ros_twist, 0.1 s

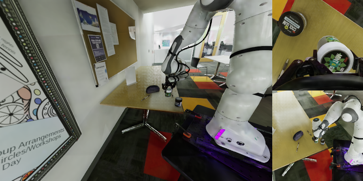R 428 -199 157, 1 -1 -100, 48 88 0, 61. Camera 58 556 590, 66 -60 -45, -69 -72 -7

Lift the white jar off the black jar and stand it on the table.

twist: {linear: {x: 0.034, y: 0.021, z: -0.106}, angular: {x: 0.00, y: 0.00, z: 0.00}}
gripper: {position: 0.021}
